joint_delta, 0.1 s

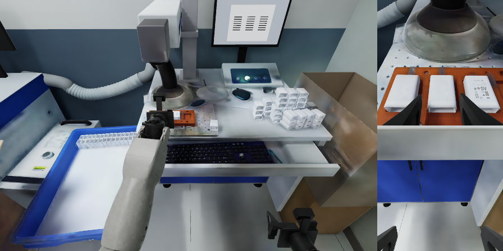R joints 32 -3 -3 127 -5 -26 1, 441 -248 181, 93 0 -36, -1 -100 -2, 89. L joints 25 6 -11 -91 17 46 -16, 794 168 332, 92 0 -38, 0 -100 0, 42. Torso joints -520. Base. Camera 155 61 800, 77 0 -64, 0 -100 0

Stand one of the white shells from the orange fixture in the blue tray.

L512514479523525481491501 B500500500
